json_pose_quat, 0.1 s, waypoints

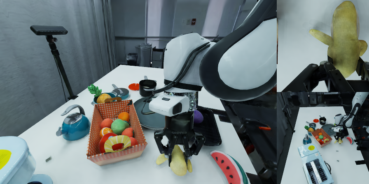R 489 181 70, -12 31 -94, -97 -22 5, 40. Camera 534 410 427, 27 -82 -50, -95 -31 0
{"arm": {"position": [0.489, 0.181, 0.070], "rotation": [0.085, -0.768, 0.617, 0.148], "gripper": 0.040}}

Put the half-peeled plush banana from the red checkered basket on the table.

{"arm": {"position": [0.500, 0.183, 0.067], "rotation": [0.090, -0.772, 0.615, 0.134], "gripper": 0.071}}
